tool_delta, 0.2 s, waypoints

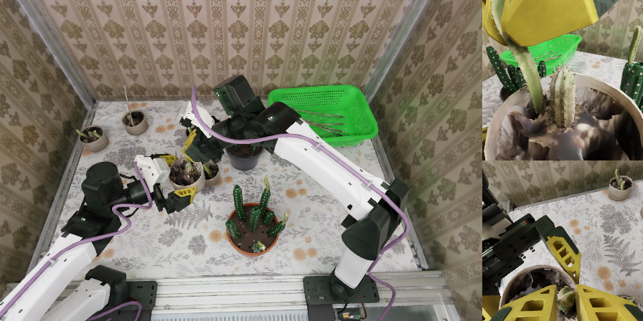R -117 521 361, -83 55 2, 11 13 99, 11. L -129 587 325, 85 17 50, 50 1 -86, 83. Camera 840, 1 84 54, 100 -2 0

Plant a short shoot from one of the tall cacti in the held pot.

R501504502500501500497 L500500500500500500489
